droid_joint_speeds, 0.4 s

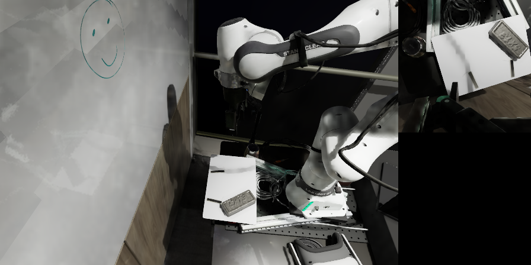R joints -7 -33 -12 -149 1 104 -3, 298 -76 327, -18 19 -97, 24 96 14, 88. Camera 343 506 936, 10 -66 -75, -99 -16 0

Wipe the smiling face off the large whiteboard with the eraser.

[0.22, 0.11, 0.19, -0.14, -0.01, 0.15, -0.08, 0.00]
